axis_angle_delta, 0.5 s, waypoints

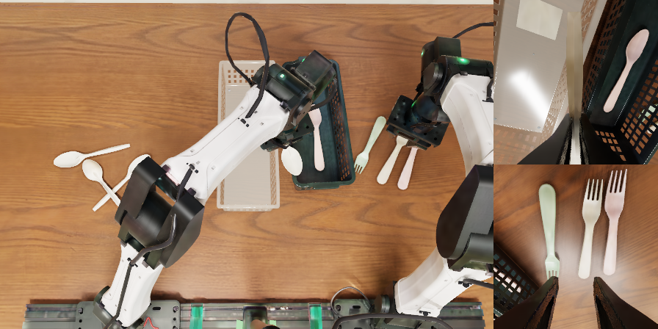R 352 -300 102, 1 0 -100, -49 -87 -1, 33. L 346 -50 121, 15 -8 -98, 33 -93 13, 8. Camera 25 31 888, 32 -1 -95, 0 -100 1

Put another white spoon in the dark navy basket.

right position: -0.5 -1.5 -5.3; rotation: 0.08 0.48 -0.88 4.0; gripper: 3.4
left position: 1.8 -8.9 -5.3; rotation: 0.00 -0.81 -0.59 9.0; gripper: 0.0
